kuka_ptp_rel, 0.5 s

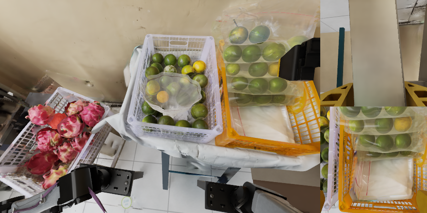R joints -12 77 98 -84 -7 -12, 277 -269 990, 47 2 -88, 3 -100 -1, 93. L joints 119 194 105 -42 41 -38, -3 462 343, 82 -13 -56, 13 99 -3, 43. Camera 58 -5 1238, 40 12 -91, 13 -99 -7

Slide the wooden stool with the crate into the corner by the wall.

L: PTP_REL {A1 -1.07, A2 -0.15, A3 -1.04, A4 1.95, A5 -0.37, A6 -1.01}
L: GRIP(0.0)
